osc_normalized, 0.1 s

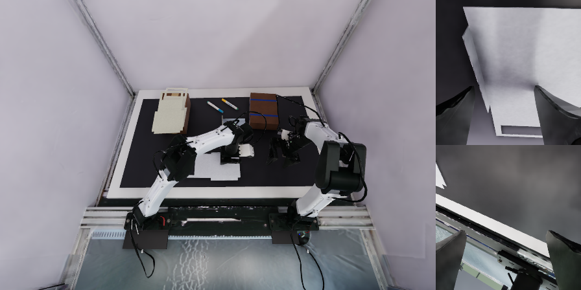R 246 -261 73, -4 47 -88, 4 -88 -47, 88. L 304 -16 22, 5 3 -100, -100 0 -5, 64. Camera -101 -15 855, 49 3 -87, 1 -100 -3

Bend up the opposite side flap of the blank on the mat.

[0.000, 0.000, 0.000, 0.000, 0.000, 0.000, -0.92, 0.011, -0.014, 0.054, -0.006, 0.010, 0.006, -0.65]
